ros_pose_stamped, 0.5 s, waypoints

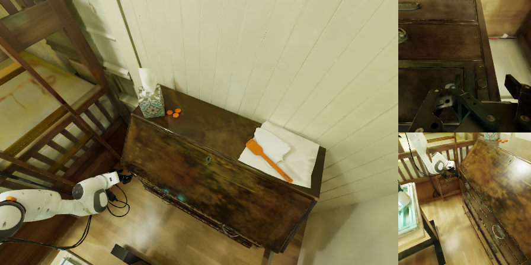R 551 263 -78, 57 -5 -82, 7 100 0, 76. Camera 425 -304 1021, 47 20 -86, 39 -92 0
pose: {position: {x: 0.5505, y: 0.2632, z: -0.0779}, orientation: {x: 0.035, y: 0.954, z: -0.013, w: 0.299}}
gripper: {position: 0.0762}

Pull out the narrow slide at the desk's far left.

pose: {position: {x: 0.5529, y: 0.2625, z: -0.0765}, orientation: {x: 0.036, y: 0.953, z: -0.013, w: 0.299}}
gripper: {position: 0.0358}
